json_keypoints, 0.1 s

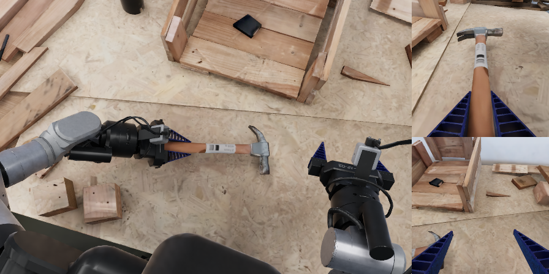R 440 -215 252, 82 14 -56, 17 -99 0, 103. L 355 137 58, 32 -83 -45, -93 -35 -1, 33. Camera 149 4 1120, 23 9 -97, 36 -93 0
{"right": {"points": [342.3, -231.2, 318.8, 430.1, -153.8, 251.8, 450.9, -275.4, 252.1]}, "left": {"points": [316.9, 237.3, 112.0, 330.7, 127.8, 58.0, 380.1, 146.5, 58.5]}}

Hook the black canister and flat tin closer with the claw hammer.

{"left": {"points": [317.0, 232.5, 121.5, 353.2, 130.0, 69.7, 371.4, 138.3, 69.7]}}
